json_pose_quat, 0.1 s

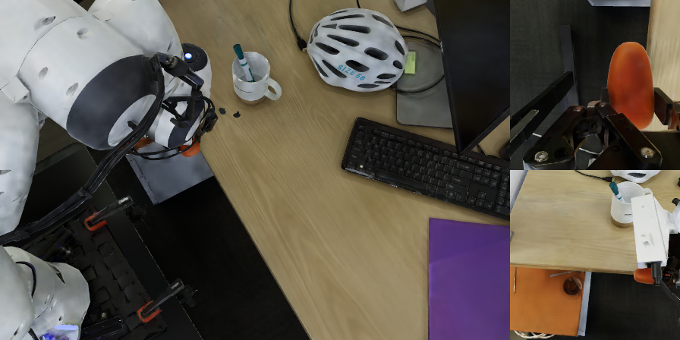R 397 179 62, -11 6 -99, 99 -7 -11, 48. Camera 235 -329 1167, 21 30 -93, 82 -57 0
{"arm": {"position": [0.397, 0.179, 0.062], "rotation": [0.061, -0.732, -0.678, 0.018], "gripper": 0.048}}

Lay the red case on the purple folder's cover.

{"arm": {"position": [0.427, 0.144, 0.079], "rotation": [0.042, -0.765, -0.642, 0.006], "gripper": 0.008}}
